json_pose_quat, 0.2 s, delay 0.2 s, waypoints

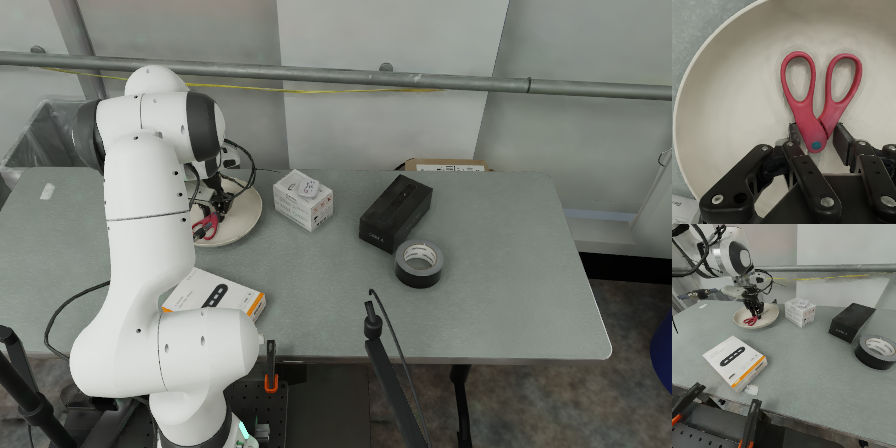R 629 79 21, -1 0 -100, 39 92 -1, 35. Camera -421 -234 1116, 68 -1 -73, -1 -100 0
{"arm": {"position": [0.629, 0.079, 0.021], "rotation": [0.004, -0.198, -0.980, 0.003], "gripper": 0.035}}

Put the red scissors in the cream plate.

{"arm": {"position": [0.629, 0.079, 0.025], "rotation": [0.005, -0.196, -0.980, 0.004], "gripper": 0.050}}
